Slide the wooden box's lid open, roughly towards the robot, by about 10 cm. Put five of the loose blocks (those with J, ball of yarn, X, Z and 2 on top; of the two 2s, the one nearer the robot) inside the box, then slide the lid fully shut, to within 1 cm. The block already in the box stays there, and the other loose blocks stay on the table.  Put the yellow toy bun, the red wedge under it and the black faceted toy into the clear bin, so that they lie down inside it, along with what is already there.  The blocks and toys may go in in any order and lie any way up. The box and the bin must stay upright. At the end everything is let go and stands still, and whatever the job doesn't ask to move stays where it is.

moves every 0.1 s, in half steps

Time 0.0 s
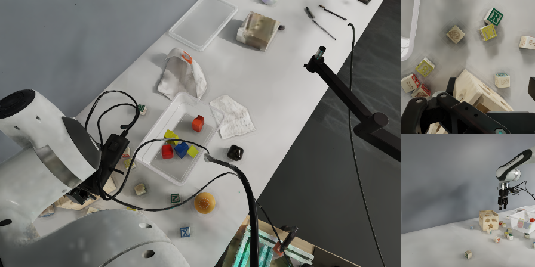C567 R430664279504598481469483407087e509563211

R499510493504500506461
R496520483506500511461
R490548458516500529463
R484568432524498545473
R478588410532498557482
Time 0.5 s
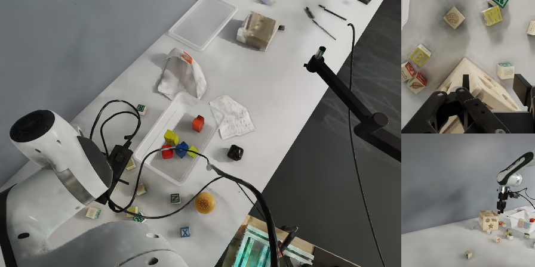C567 R424673277489599489470486405053e511562209

R496564418526498546491
R495568415528498547500
R500500500500500500500
R500500500500500500500
R505486509
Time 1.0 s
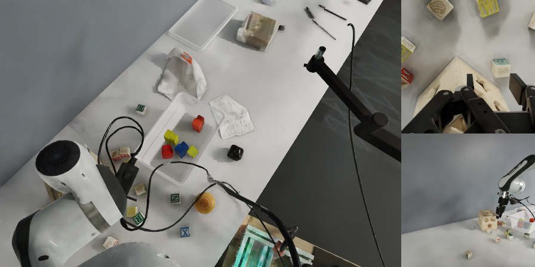C567 R422679273481598493472488405048e513561206

R502486510
R504490506
R505492504
R505492504
R505492504
R503494503
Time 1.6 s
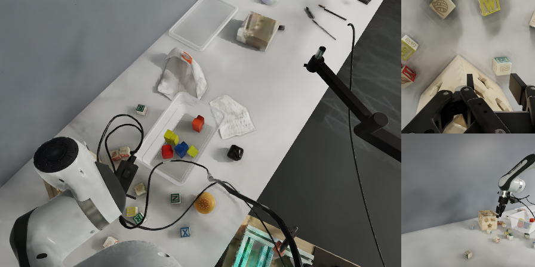C567 R422677274481598493472488405048e514561206

R502496501
hold
hold
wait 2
R513498490
R523496482
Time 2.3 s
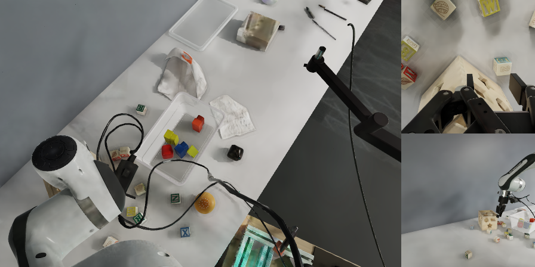C567 R423677274482598493471488405048e514561206

R533504458504500506500
R544514434507500509500
R522534424514498519500
R493552421519498528500
R461564433524496534500
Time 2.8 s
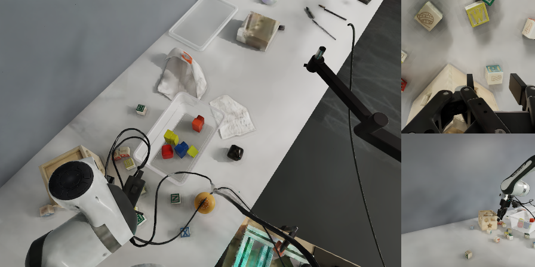C567 R424682265475597498472490405048e517559202

R444572452529496539500
R446562474527496533500
R454556495526496526500
R475540509520498515500
R489524515514498508500
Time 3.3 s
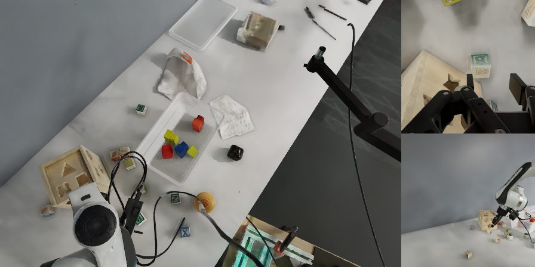C567 R415692259458591508474496404048e510561202

R497510516509498504500
R498502514509498504500
R501500513508498501500
R502502512508500501500
R503504508506500501500
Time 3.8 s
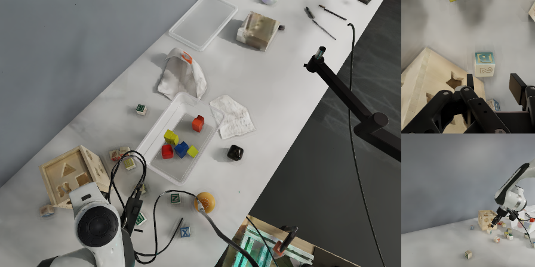C567 R414692260457590510474498403048e509561203

R503506503
R504506500
R504504500
hold
hold
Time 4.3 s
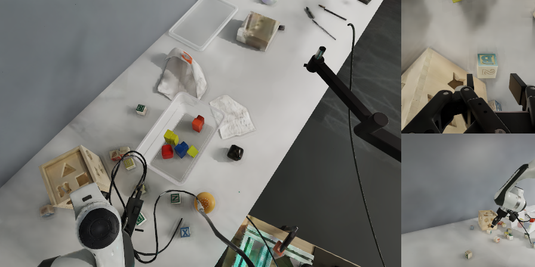C567 R414693261457590511474500403048e507562204

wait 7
R490514502
R478530506500502500500
R466552509
R453570512
R451574518
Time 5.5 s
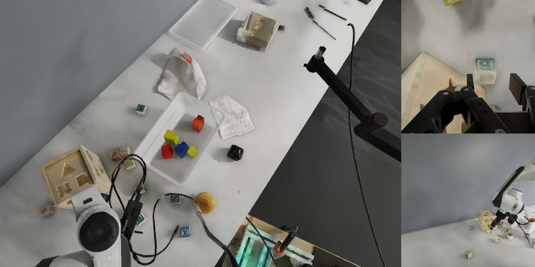C567 R412698260457590512474500404048e504564206

R451574522
R460554522
R467534521
R475518518499502502460
R479508513499502502460
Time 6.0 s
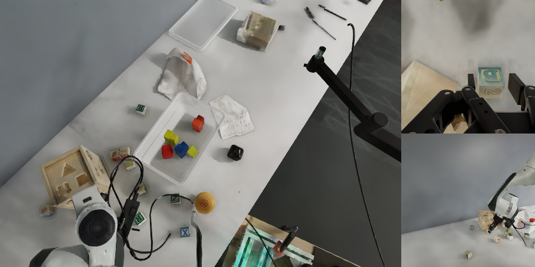C567 R409706262458590512473500404041e496569212

R483504510499502502460
R483504508499500502464
R491490507499500502470
R498476504499500502470
R491442476500500500470
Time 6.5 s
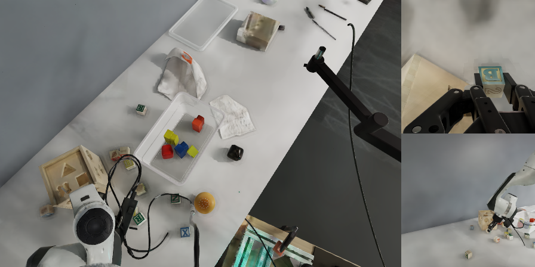C567 R407705263457589513473501404030e496569211

R483412449
R452414399
R435430352494502499490
R430482339492502499490
R431526346493504497490
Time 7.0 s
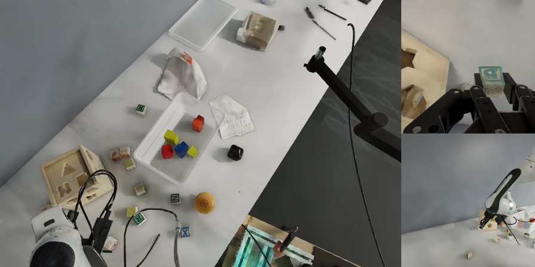C567 R392694245455589512475501403030e496566201

R454556395495504496490
R470572443500506496490
R483566484502506496490
R489556504
R493532506
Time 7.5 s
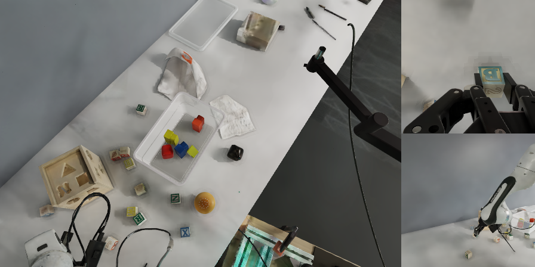C567 R387705234457590512474501403030e488570198

R495516502
R496504500
hold
hold
hold
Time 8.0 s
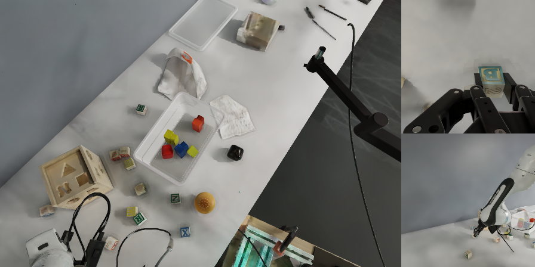C567 R387706235457589513473501404030e486572199

hold
hold
hold
hold
hold
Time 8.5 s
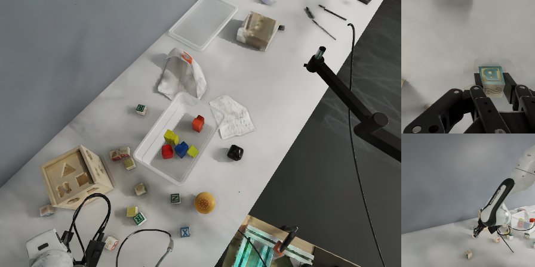C567 R387706235457589513472500404030e486572199

hold
R503498499498498499514
R503498499498498499511
R503498499498498499511
R503498497500498500505
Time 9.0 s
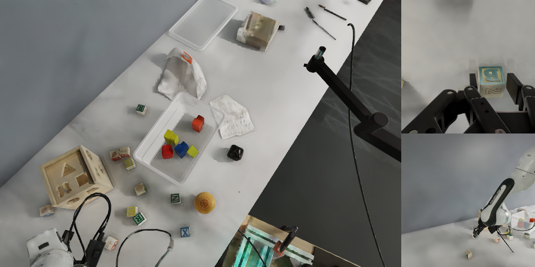C567 R387706235457589512472500404042e487572199

R509482495
R516468494
R529436499497504497460
R542408503495512496460
R546374531489530491462
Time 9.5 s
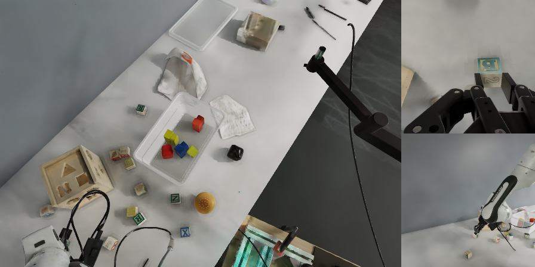C567 R388700237459590514470501405025e491569197

R548352551481544488471
R544352584475558483480
R536356609471568481489
R519374632470576478500
R504392641473580477500
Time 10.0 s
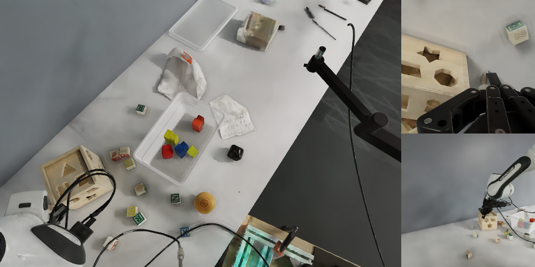C567 R395674257475596512436493423000e504563198

R489414652474584474500
R479434661475586472500
R467458662477584473500
R457474660480578472500
R452490627484560476500
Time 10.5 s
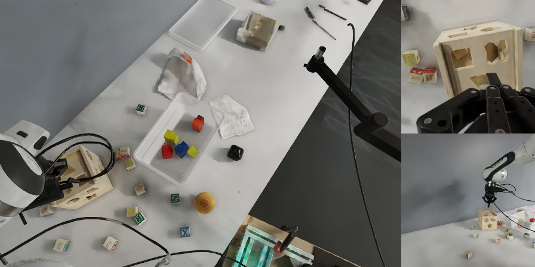C567 R399660286494600502406495468000e490570204

R451498594490542483500
R452506551496524489500
R457504519498512495500
R464500498
R469494491
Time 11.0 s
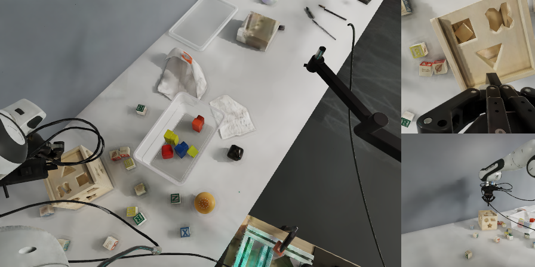C567 R395661296501600501402502481000e478581211

R474492489
R478494490
R483498493
R490502498
R496504500
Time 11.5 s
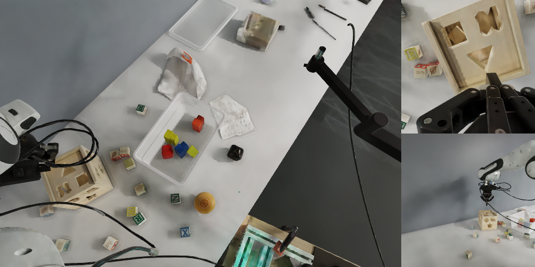C567 R392660295500600500402500481000e477583211

hold
hold
hold
R503496499
R503496499
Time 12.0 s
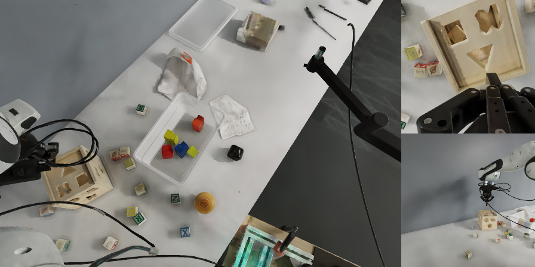C567 R392661295500600500402500482000e477583211

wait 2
R502500496
R502500496
R498518499
R497538501
R495572507
R493602512
R491600516
R492586514
